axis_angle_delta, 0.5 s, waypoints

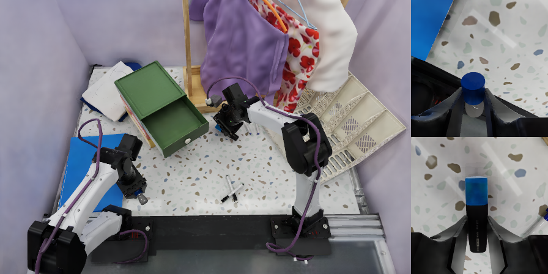R 376 -68 40, 27 36 -89, 77 -64 -2, 26. L 113 255 82, 8 7 -99, 61 -80 -1, 26. Camera -157 31 973, 48 -1 -88, -1 -100 1

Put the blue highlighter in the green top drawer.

right position: 0.1 0.0 3.3; rotation: 0.51 -0.86 -0.06 1.6; gripper: 0.0
left position: 0.0 0.0 0.0; rotation: 0.15 -0.89 -0.43 0.1; gripper: 0.0
